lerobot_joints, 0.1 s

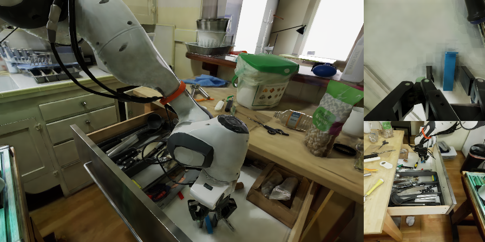R joints -23 54 -22 -94 28 140 67, 487 -449 -181, -3 2 -100, 81 -59 -3, 41. Camera 186 -619 335, 62 63 -47, 74 -67 6
{"j1.pos": -22.5, "j2.pos": 53.6, "j3.pos": -22.5, "j4.pos": -93.8, "j5.pos": 27.7, "j6.pos": 140.1, "j7.pos": 66.5, "grip.pos": 46}

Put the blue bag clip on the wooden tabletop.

{"j1.pos": -23.4, "j2.pos": 54.6, "j3.pos": -21.4, "j4.pos": -93.1, "j5.pos": 28.7, "j6.pos": 142.2, "j7.pos": 65.1, "grip.pos": 2}
